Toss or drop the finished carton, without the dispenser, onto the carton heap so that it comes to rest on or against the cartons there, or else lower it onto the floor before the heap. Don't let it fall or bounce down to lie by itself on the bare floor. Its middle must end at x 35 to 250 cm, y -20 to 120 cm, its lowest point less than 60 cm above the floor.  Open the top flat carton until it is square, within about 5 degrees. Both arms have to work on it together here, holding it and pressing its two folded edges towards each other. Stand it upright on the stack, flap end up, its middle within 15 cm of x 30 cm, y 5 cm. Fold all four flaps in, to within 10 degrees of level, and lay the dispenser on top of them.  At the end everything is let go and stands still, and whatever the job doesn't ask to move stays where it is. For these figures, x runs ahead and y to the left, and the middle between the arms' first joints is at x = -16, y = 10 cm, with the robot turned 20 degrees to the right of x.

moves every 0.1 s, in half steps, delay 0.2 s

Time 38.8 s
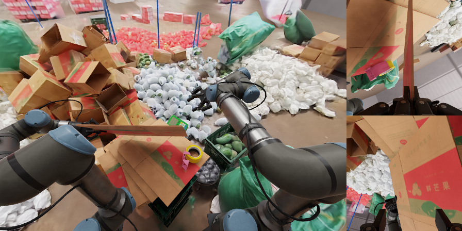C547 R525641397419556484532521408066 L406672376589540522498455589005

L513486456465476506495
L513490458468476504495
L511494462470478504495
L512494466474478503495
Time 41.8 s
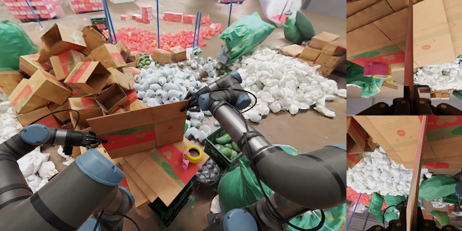C547 R513642391419556484533521408004 L412672359577557528467498594005

hold
hold
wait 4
R500500500500500500514 L502500502502500500514
R498500498500500500513 L506500503502500500510
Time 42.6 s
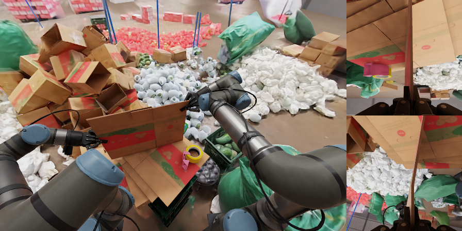C547 R513642391419556484532521408004 L412672359577557528467498594005

R496500499500500500530 L509500505500500500525
R496500499500500500519 L509500505500500500515
R494498499500500500516 L513500504500500500514
R492498497 L515498506
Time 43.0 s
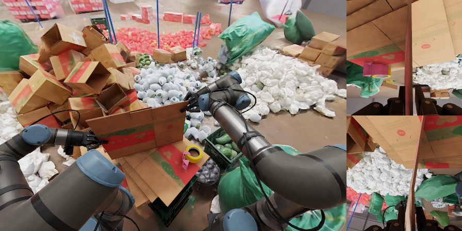C547 R513642390419556484532521408024 L413672360577557528467498594022

R487498496 L519498506
R487498496 L517498508
R489494495500500500505 L513496504500498500505
R492490497500500500505 L506492503500498500505
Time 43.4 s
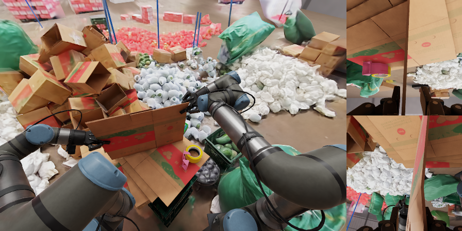C547 R511642390419556484532521408034 L416672361577557528467497594030

R492488497500500500510 L504490500500500500510
R492486497500500500506 L502490502500500500506
R490486497500500500511 L502488502500500500510
R490486497500498500506 L504488501500500500506
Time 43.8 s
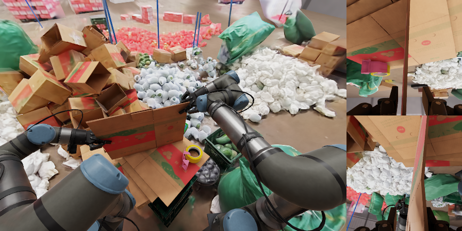C547 R510641389419556484532520408042 L417670361577557529466498594037

R484488500500498500513 L503488506500500500510
R482490504502500500508 L501492510500500500506
R479494509500500500515 L502492514500500500510
R481494508500500500508 L501496512500500500505
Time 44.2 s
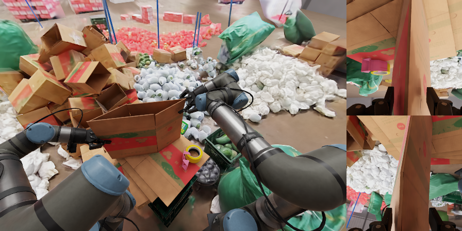C547 R507638389419556483533520408054 L418669361577557529466498594048

R487498506500500500508 L499496510500500500505
R497494504500500500509 L495496507500500500509
R507494507500500500508 L490494503500502500509
R511492507500500500508 L490494501500500500509
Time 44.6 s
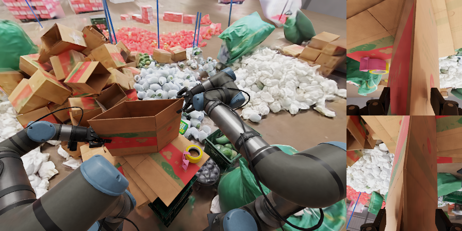C547 R504637390419556484533521408066 L418668363577557529466497594055

R511492507 L490494501
R509492505 L490494503
R509490505 L490494503
R507494505 L492496503
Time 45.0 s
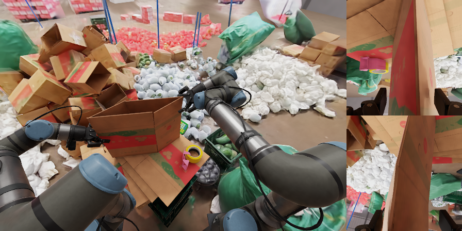C547 R506636391419556484533521408074 L417667363577557529466497594064

R507494505500500500508 L494498501500502500509
R505496505500500500508 L494498501500502500509
R504494503500500500508 L492498501500500500509
R504496503 L492496503
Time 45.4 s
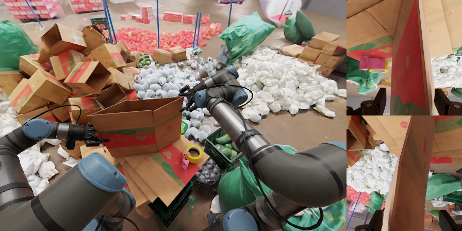C547 R507635391419556484533521408082 L416666364577557529467497594073

R504494503 L494496503
R504494503 L494496503
R504496503 L494498501
R504496503 L494498501
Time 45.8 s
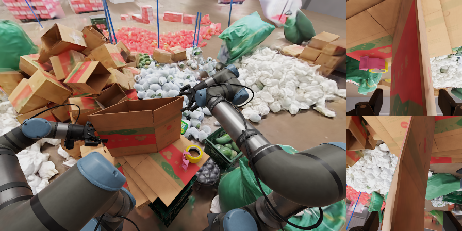C547 R508635392419556484533521408082 L415665364577557529466497594073

R505496505 L494498501
R505496505 L494498503
R504496503 L494498503
R504496503 L494498501
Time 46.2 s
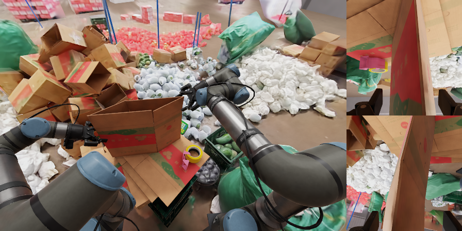C547 R509634392419556484533521408082 L414665364577557529466497594073

R504496503 L494498501
R504496503 L494498501
R502496504 L496500502
R502498502
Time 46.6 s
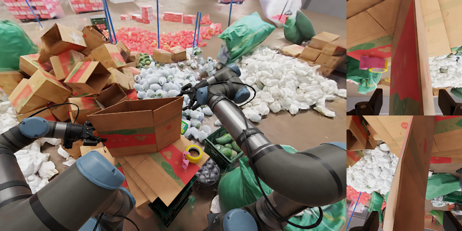C547 R510634392419556484533521408082 L414664364577557529466497594073

hold
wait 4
R502536516498500496500
R508636547493502491500
R519762574488504483500
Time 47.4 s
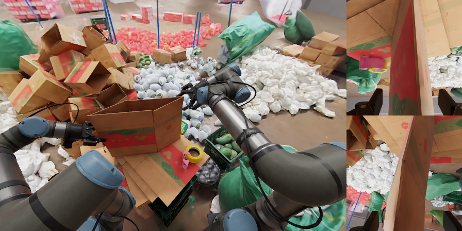C547 R510634393419556484533520408082 L413664364577557529466497594073

R517710554490502487500
R529746537486502486500
R542780515484502482500
R537746507486502486500
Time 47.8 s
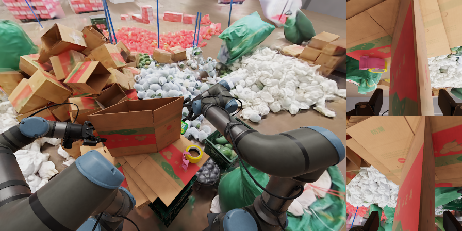C547 R513669403423561481533512406082 L413664364577557529466497594073

R535692488490500487500
R526630485493500493500
R523608487493500493500
R506524497
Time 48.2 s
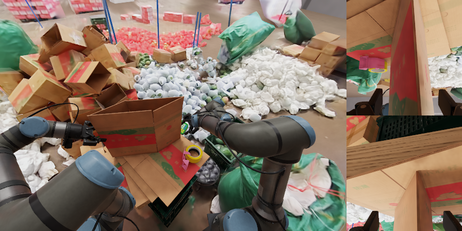C547 R520716402429567476533500406082 L413664364577557529466497594073

hold
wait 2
L494512501500500502500
L480546502499502504500
L462594505497502504500
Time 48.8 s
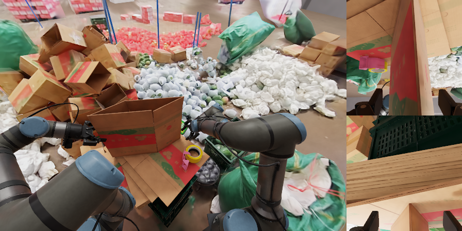C547 R521719402430567475533499406082 L413664365577557529466497594073

L448638502495500507500
L445666497495500509500
L452676488493500509500
L463670480493500509500
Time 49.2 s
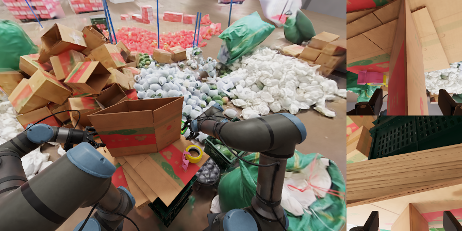C547 R521719402430567475533499406082 L406682365575561527467498594073

L473650477495500509500
L483618478497500506500
L492576483
L499534490
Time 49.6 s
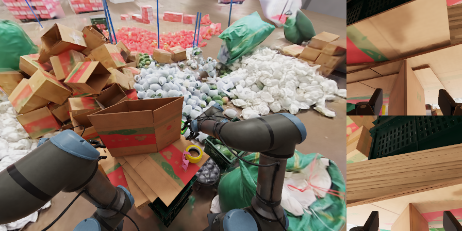C547 R521719402430567475533499406082 L400712362571566525468499595073

L500508496
hold
hold
hold
